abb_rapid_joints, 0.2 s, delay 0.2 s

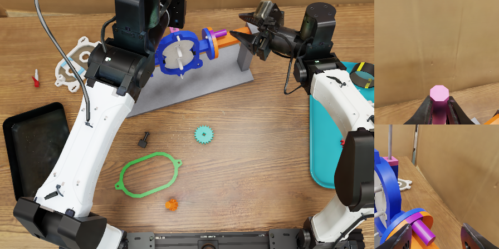R joints 4 107 76 14 -53 -26, 497 -76 275, 51 84 -17, 85 -47 22, 44. L joints -21 96 102 -24 -8 -3, 486 79 429, 93 -23 -28, -24 -97 0, 13. Camera 30 42 908, 33 2 -94, -2 -100 -2
T_ROB_R: MoveAbsJ [3.6,106.7,75.8,13.9,-53.5,-26.0], vmax, fine, tool0;
T_ROB_R: g_MoveTo 43.9;
T_ROB_L: MoveAbsJ [-21.4,95.8,102.4,-23.5,-8.3,-3.3], vmax, fine, tool0;
T_ROB_L: g_MoveTo 13.1;

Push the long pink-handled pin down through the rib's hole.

T_ROB_R: g_MoveTo 43.5;
T_ROB_L: MoveAbsJ [-21.3,96.3,103.5,-24.7,-8.1,-3.6], vmax, fine, tool0;
T_ROB_L: g_MoveTo 0.6;
